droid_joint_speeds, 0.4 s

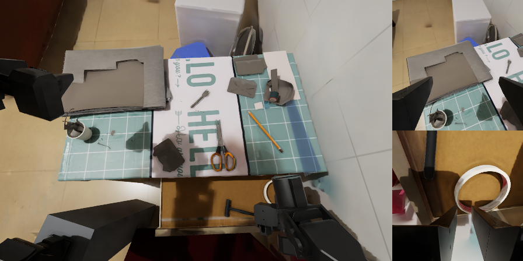R joints 23 99 39 -24 19 -82, 261 -260 -41, 22 -26 -94, 95 27 15, 18. L joints -1 70 73 -44 -1 1, 353 306 273, 76 0 -66, -2 -100 -2, 86. Camera 242 5 519, 30 9 -95, 26 -96 0

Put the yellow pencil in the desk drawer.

[-0.13, -0.05, 0.73, -0.62, -0.31, 0.39, 0.68, 0.00, 0.00, 0.00, 0.00, 0.00, 0.00, 0.00]
